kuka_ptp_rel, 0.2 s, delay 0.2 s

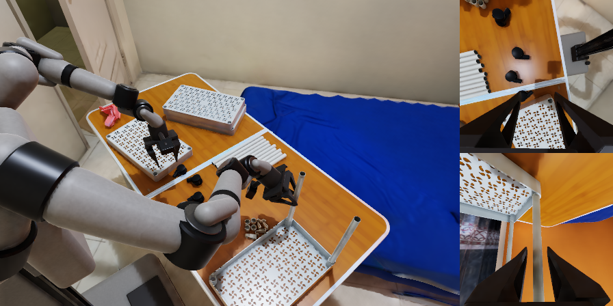R joints -55 32 -76 -83 -70 25 -76, 568 -217 153, 48 -56 -67, 76 64 0, 35. L joints -32 72 -53 -132 -2 28 -58, 335 138 138, -7 -35 -94, -99 17 1, 58. Camera 134 -507 860, 40 56 -73, 82 -58 0

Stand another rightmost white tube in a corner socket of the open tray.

R: PTP_REL {A1 -0.07, A2 -0.15, A3 0.54, A4 -3.35, A5 2.14, A6 3.92, A7 -1.79}
R: GRIP(36.1)
L: GRIP(57.8)
